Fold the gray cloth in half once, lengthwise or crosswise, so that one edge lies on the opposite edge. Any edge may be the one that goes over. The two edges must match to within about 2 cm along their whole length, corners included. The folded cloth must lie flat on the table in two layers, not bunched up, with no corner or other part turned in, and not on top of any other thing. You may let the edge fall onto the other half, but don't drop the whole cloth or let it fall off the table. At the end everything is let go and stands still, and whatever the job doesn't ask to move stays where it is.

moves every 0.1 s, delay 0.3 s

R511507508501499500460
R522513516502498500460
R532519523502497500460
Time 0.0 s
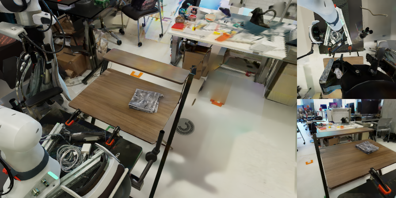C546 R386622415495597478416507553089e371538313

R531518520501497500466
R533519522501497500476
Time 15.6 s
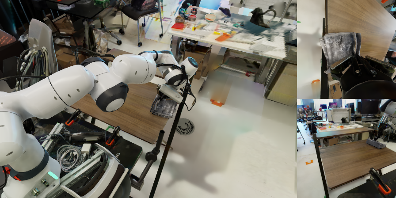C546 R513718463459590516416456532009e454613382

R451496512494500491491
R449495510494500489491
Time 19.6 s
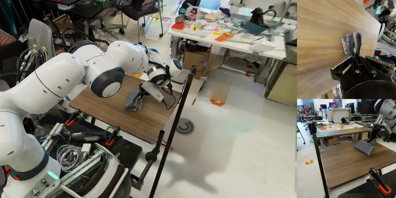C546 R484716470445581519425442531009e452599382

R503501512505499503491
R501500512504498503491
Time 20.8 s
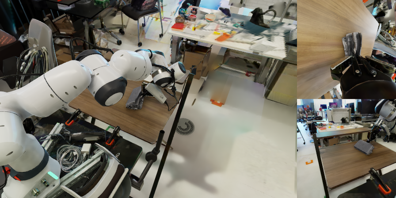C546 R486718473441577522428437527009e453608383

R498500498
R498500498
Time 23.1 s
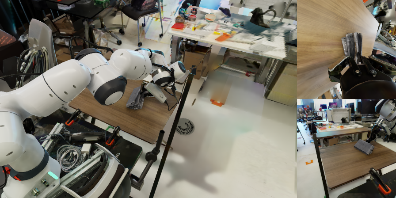C546 R486717472441578522427437528026e453606383

R513452494492500481540
R506434494489499476540
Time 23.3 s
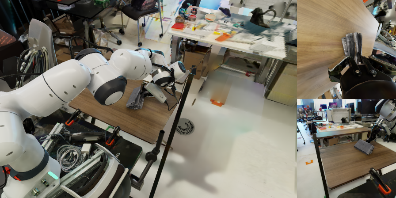C546 R487717473442578522427438528030e453605382

R487424497488499474540
R473422499487499473532
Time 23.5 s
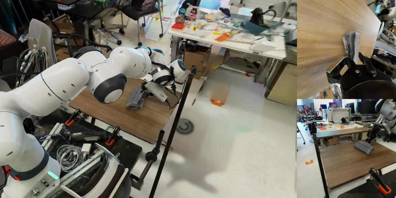C546 R490713473448583522423444529048e452600382

R473446495490500481523
R480470490493500488514
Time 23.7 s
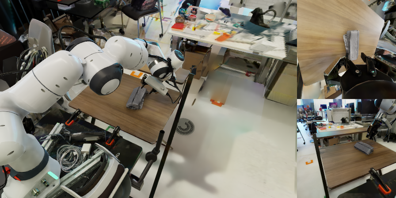C546 R492703474458589518416455531065e447588383

R492492487495500494505
R502506487497501497500
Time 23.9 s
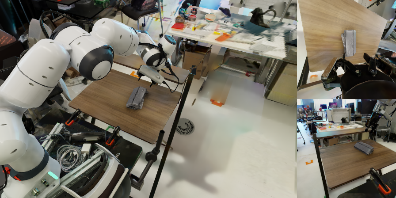C546 R487691477469594513411466532083e441577383

R505509492498501498500
R503507498
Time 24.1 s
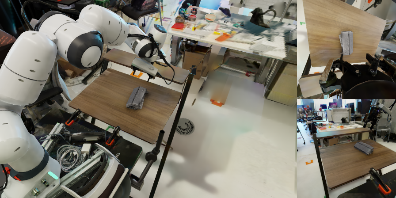C546 R484687475472595511410470533089e437571383

R501502502
R500500505
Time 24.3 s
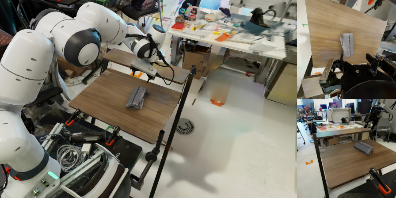C546 R485688473473596510410471534089e436570383

R500499506
R500499506
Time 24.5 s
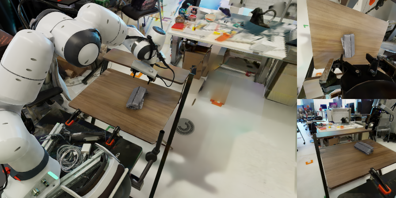C546 R485689472474596510410472534089e436570382

R500499505
R501499504
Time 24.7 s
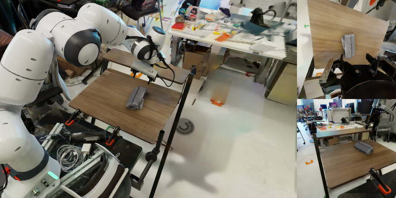C546 R485689472474596509410473534089e436570383

R501500503
R501500502
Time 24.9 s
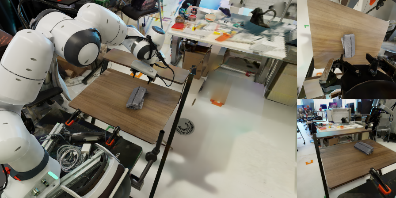C546 R485689472474596509410473534089e436570383

hold
hold
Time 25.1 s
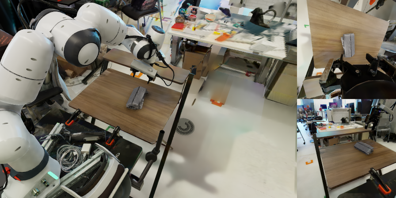C546 R485689473475596510410473534089e436570383

R500502500
hold
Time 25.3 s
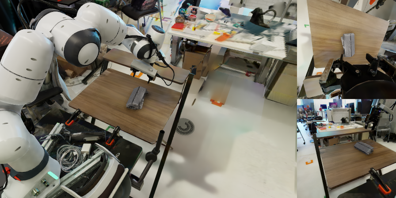C546 R485688473475596510410473534089e436570383

hold
hold
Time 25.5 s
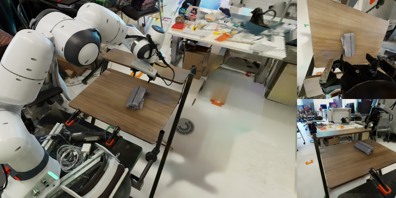C546 R485689473475596510410473534089e436570383

hold
hold
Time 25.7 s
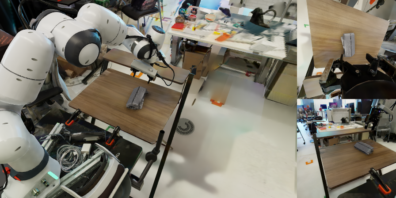C546 R485689473475596510410473534089e436570383

hold
hold
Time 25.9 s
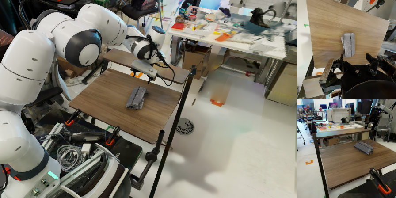C546 R485689473475596510410473534089e436570383

hold
hold
hold
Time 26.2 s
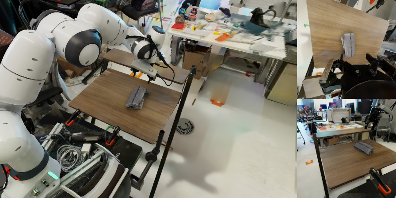C546 R485689473474596510410473534089e436570383

hold
hold
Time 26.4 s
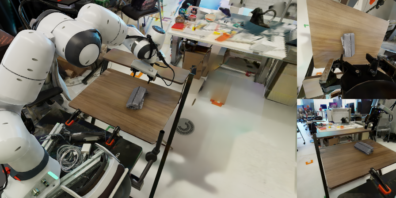C546 R485689473474596510410472534089e436570383

hold
hold
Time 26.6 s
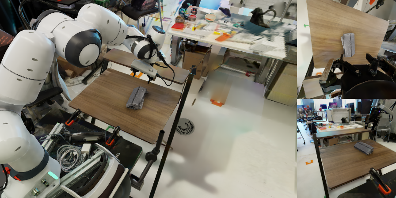C546 R485689473474596510410472534089e436570383

hold
hold
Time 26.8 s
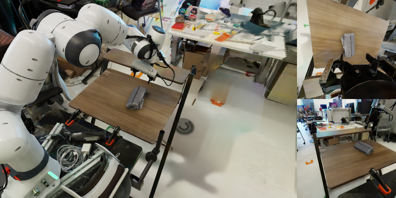C546 R485689473474596510410472534089e436570383

hold
hold
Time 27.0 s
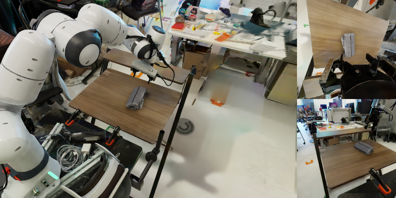C546 R485689473474596510410472534089e436570383

done
